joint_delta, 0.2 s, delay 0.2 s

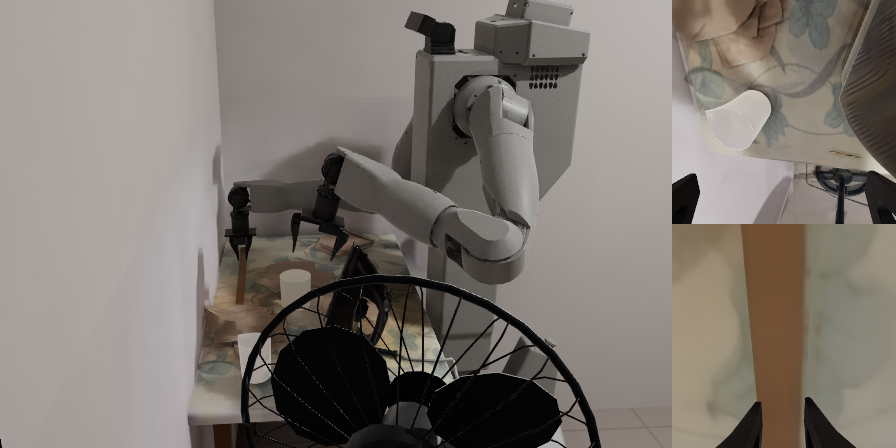R joints -24 -16 0 64 74 7 90, 628 -383 13, -2 4 -100, 100 -1 -2, 23. L joints 25 63 -35 -131 -37 46 92, 439 244 280, 26 0 -97, -96 10 -26, 89. Camera 551 1733 893, -10 -93 -34, -99 11 0

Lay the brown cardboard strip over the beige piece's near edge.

R504497497516497499511477 L405547598506622436407499
